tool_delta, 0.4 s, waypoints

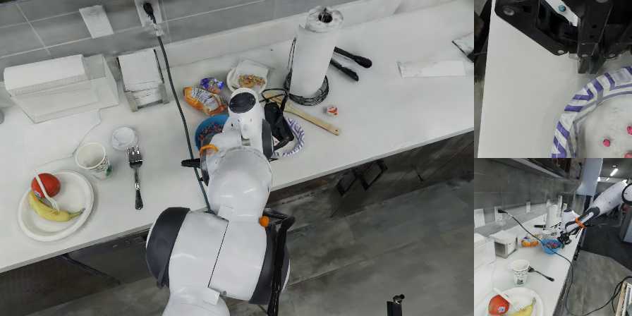R 88 1022 525, 21 98 7, -32 0 95, 8. Camera 1037, 0 89 45, 100 0 0

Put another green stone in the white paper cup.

R523490386500501502492
